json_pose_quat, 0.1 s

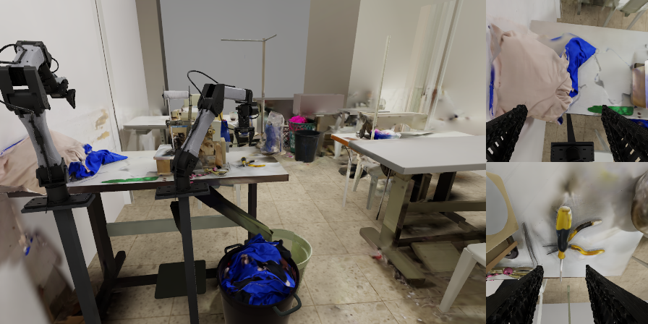R 278 -539 112, -11 0 -99, -11 -99 1, 56. L 279 259 329, 51 -2 -86, -1 -100 1, 94. Camera -947 -256 466, 92 -21 -34, -22 -98 0
{"right": {"position": [0.278, -0.539, 0.112], "rotation": [0.004, 0.997, -0.054, -0.056], "gripper": 0.056}, "left": {"position": [0.279, 0.259, 0.329], "rotation": [0.007, 0.964, -0.003, 0.265], "gripper": 0.094}}

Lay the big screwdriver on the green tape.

{"right": {"position": [0.274, -0.535, 0.093], "rotation": [-0.004, 0.994, -0.056, -0.092]}}
